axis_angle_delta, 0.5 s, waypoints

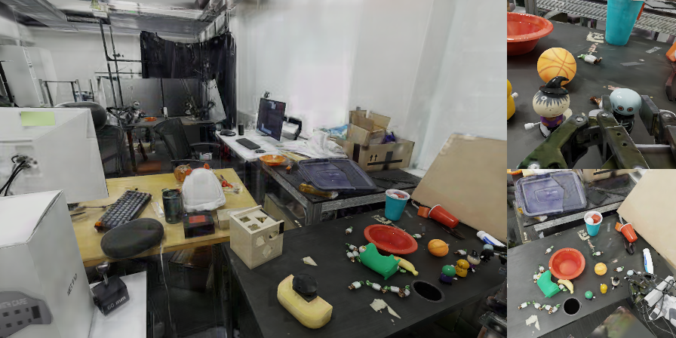R 248 -477 63, 96 -11 -27, -8 -99 11, 30. Camera 250 598 603, 71 -61 -35, -65 -76 1

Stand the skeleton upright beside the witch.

position: -0.1 0.4 -1.8; rotation: 0.96 0.29 0.00 1.8; gripper: 0.0
